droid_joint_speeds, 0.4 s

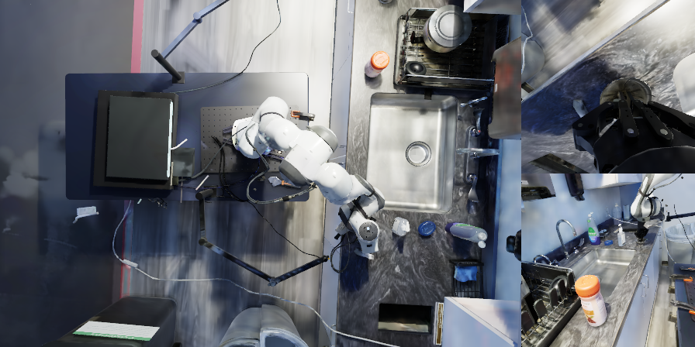R joints -34 22 -11 -125 13 157 -19, 423 -435 172, 14 -11 -98, 60 80 0, 9. Camera 47 -187 2157, -4 1 -100, 100 -3 -4

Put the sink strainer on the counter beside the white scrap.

[0.00, 0.00, 0.00, 0.01, 0.00, -0.02, 0.01, 0.75]
